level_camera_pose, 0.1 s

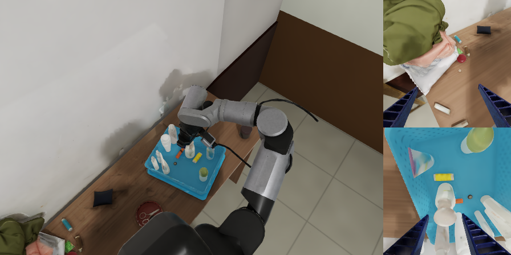R -27 933 465, 0 100 0, -59 0 -81, 59. L -485 859 -167, -26 59 77, 94 0 33, 103. Camera 1063, -1 87 50, 100 2 0
R493733366500600500441500419059 L379715208474559577594500533103

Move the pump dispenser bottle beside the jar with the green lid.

R493737366500600500441500419060
